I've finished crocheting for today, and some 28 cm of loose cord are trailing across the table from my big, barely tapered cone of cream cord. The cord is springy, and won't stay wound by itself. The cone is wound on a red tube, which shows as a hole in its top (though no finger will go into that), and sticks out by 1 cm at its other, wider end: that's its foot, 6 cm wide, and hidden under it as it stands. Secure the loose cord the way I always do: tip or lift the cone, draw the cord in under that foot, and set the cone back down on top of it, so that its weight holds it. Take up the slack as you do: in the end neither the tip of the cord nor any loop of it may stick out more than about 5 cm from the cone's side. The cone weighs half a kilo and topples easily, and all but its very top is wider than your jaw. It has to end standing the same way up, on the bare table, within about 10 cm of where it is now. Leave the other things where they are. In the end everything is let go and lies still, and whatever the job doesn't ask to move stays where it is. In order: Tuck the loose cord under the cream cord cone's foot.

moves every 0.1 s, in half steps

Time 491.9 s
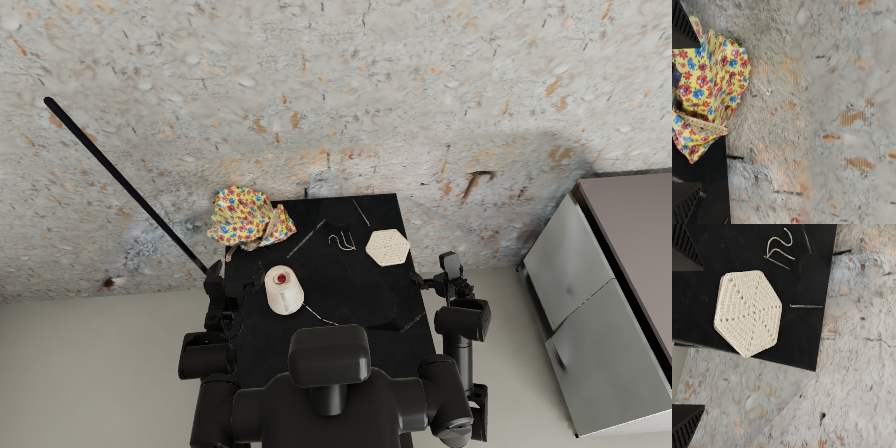C556 R567809415471560575594501535108e572799293 L421777405504528596600500496108e423805277

L519510478490508503500
L540520457479516503500
L526502469487510504500
L522500469490508503500
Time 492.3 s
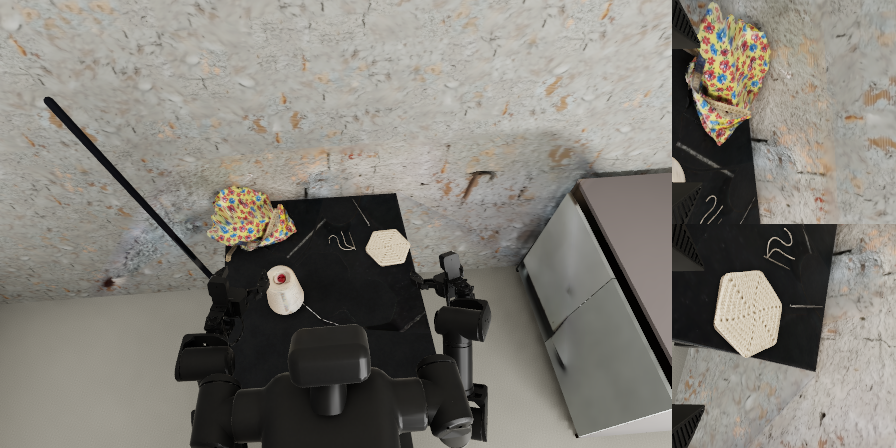C556 R567809415471560575594501535108e572799293 L427781398510539592599500489108e419804279

L534512454485512504500e473494503
L537508450487512504500e445486485
L530518455483508506500
L529526459479508505500e403468520
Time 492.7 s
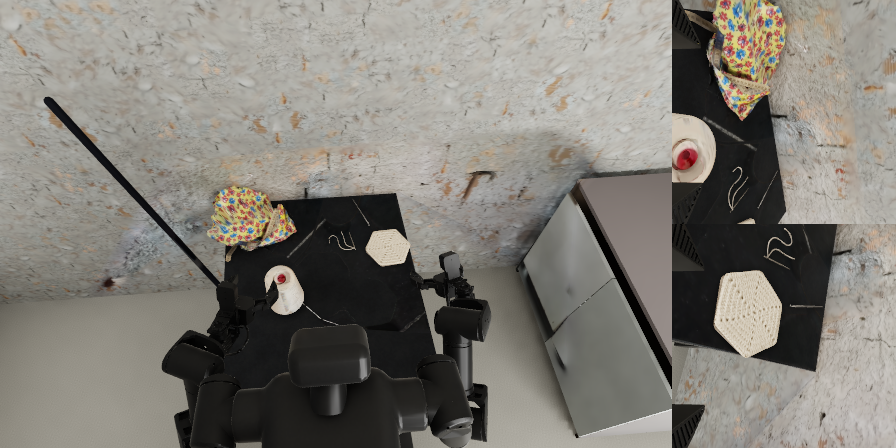C556 R567809415471560575594501535108e572799293 L435783391517546587598501480108e410802280

L533528460477510505500e402464524
L527520463481508504500e409462516
L521520475483508504500e418460510
L516526488485508504500e434464508
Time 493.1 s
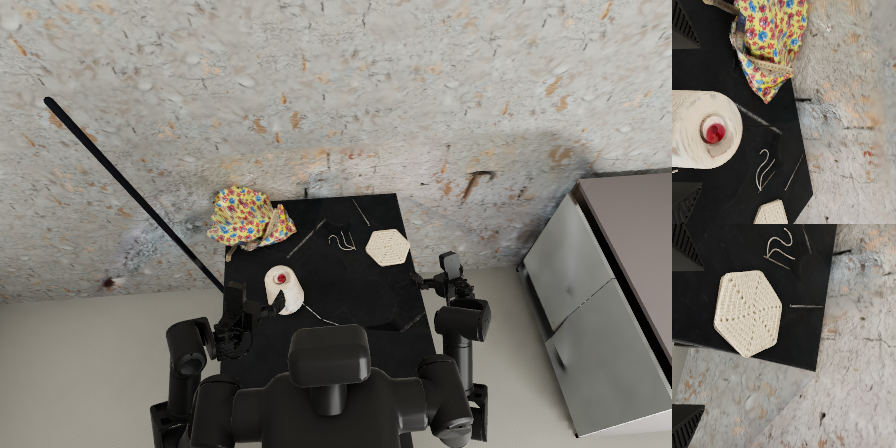C556 R567809415471560575594501535108e572799293 L441787385520556581597501475108e396796282

L514522498490506503500
L514516498494504501500
L514512500494504499500e460472499
L512510500494504499500e448462495
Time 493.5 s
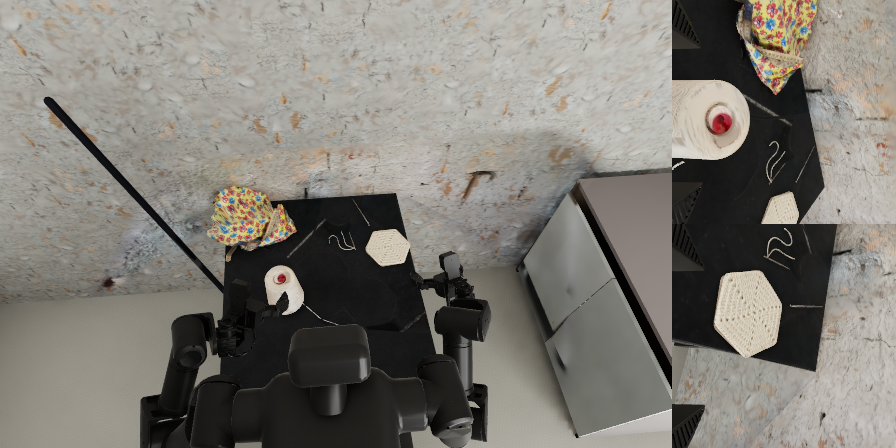C556 R567809415471560575594501535108e572799293 L443790385522559577596500472108e389791283

L511518495494506503500
L513516496494504501500
L508508499e469474502
L504504501e472476496
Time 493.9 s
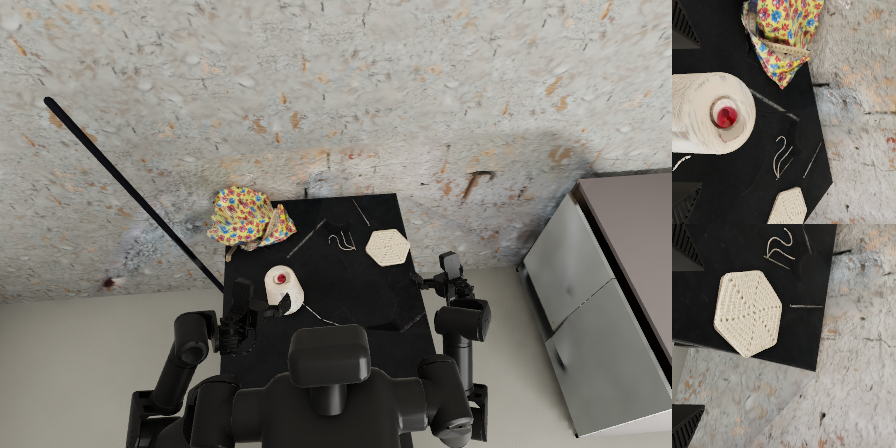C556 R567809415471560575594501535108e572799293 L445792385523562575596500471108e383787283

L502506496
L504502497
hold
hold
L505518523
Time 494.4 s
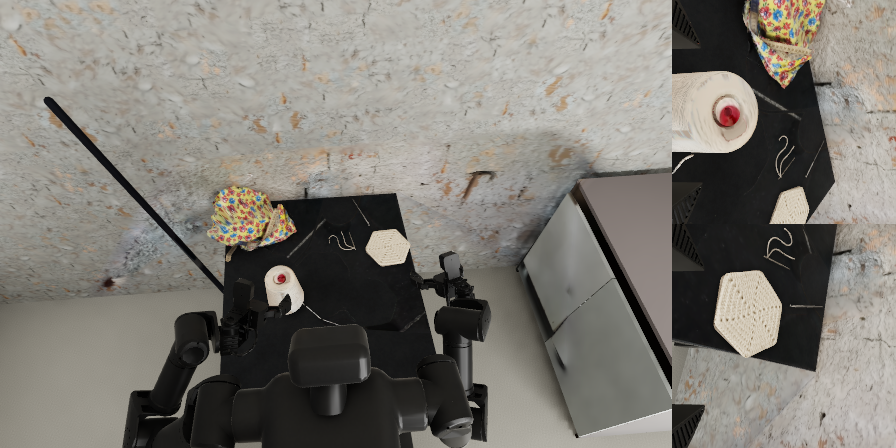C556 R567809415471560575594501535108e572799293 L445793386523562575596500470108e383786284

L508536545
L513542552e507504527
L516538546e499498526
L509526527
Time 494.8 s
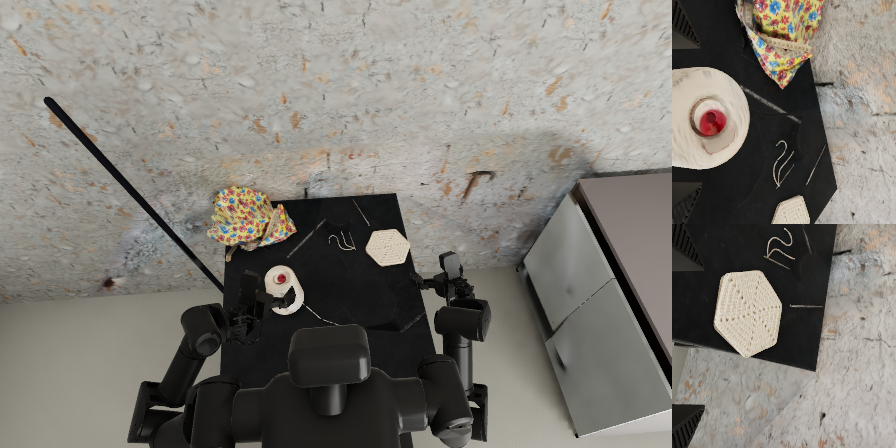C556 R567809415471560575594501535108e572799293 L447801395523562575595500470108e384787288

L509520521
L509518525
L511518524
L508512517
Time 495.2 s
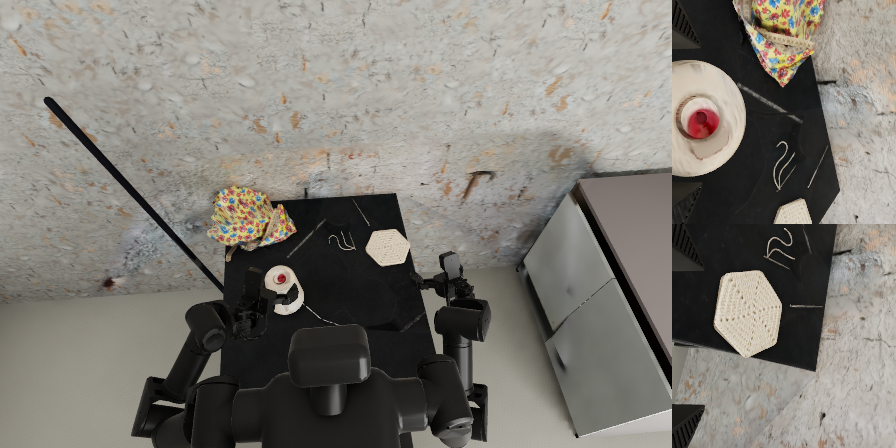C556 R567809415471560575594501535108e572799293 L448804399523562575595500470108e385788290

L506510515
L506508515
L506508513
L506508513
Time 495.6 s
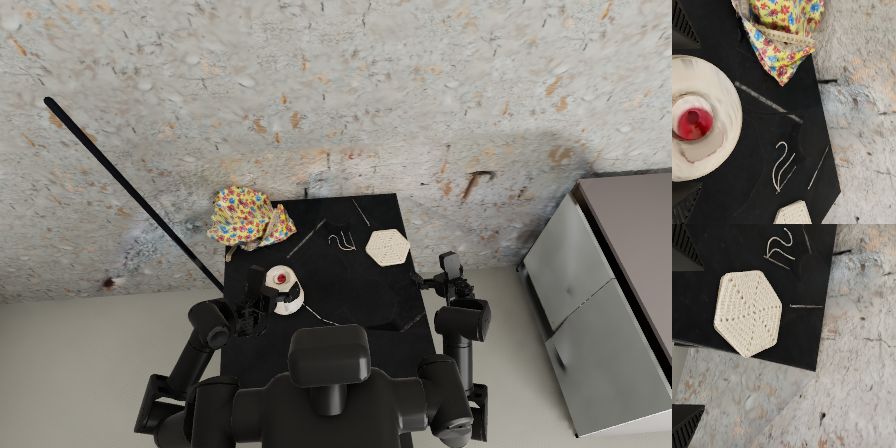C556 R567809415471560575594501535108e572799293 L449806402523562575595500470108e386789292

L506508513
L506508513
L503504508
L501500504500502500476
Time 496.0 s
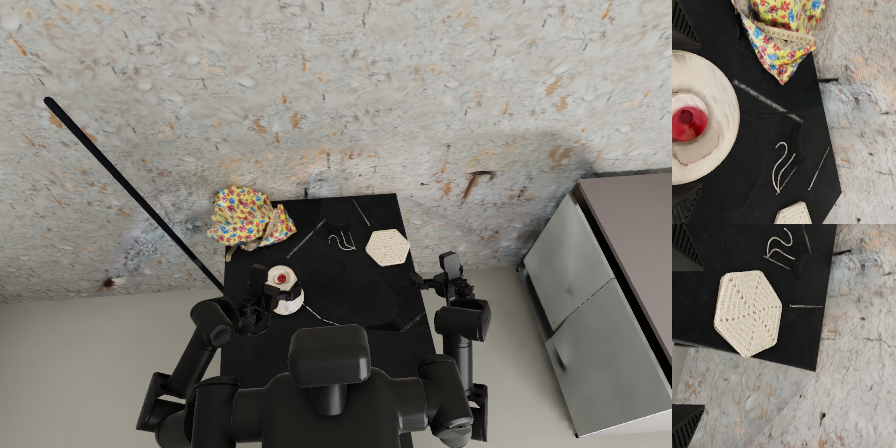C556 R567809415471560575594501535108e572799293 L450808404524562575595500470106e387789293

L502498502500502500476
L498500502500500500480
L498502502500500500485
L498500500500500500485
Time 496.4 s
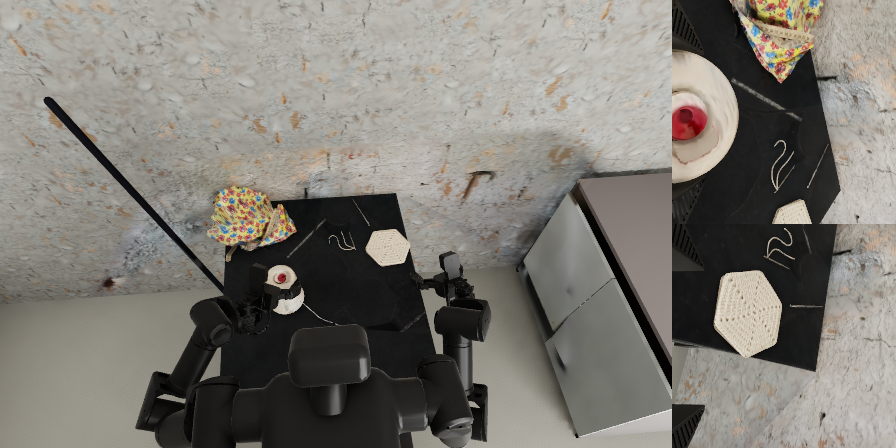C556 R567809415471560575594501535108e572799293 L450808404524562575595500469100e387789293

L498500500500500500485
hold
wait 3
L494476503
L489450507
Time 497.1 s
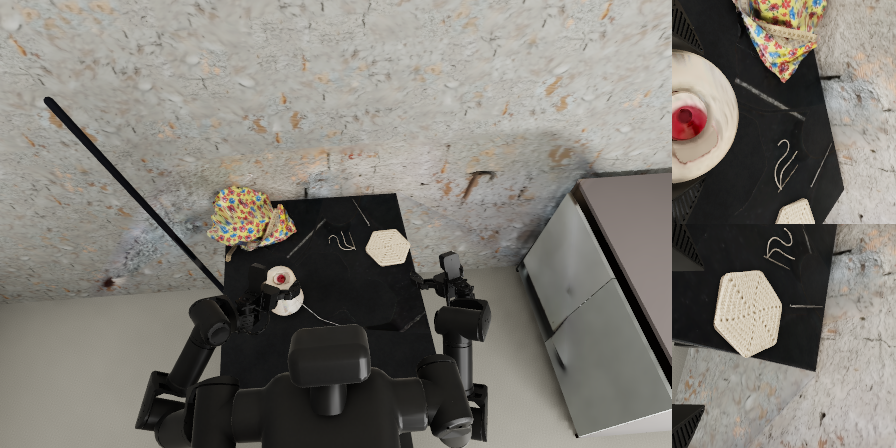C556 R567809415471560575594501535108e572799293 L450807403524564573595500469100e386788295

L470428526
L454414542506498499490
L433422550506496501490
L426428555e449436534
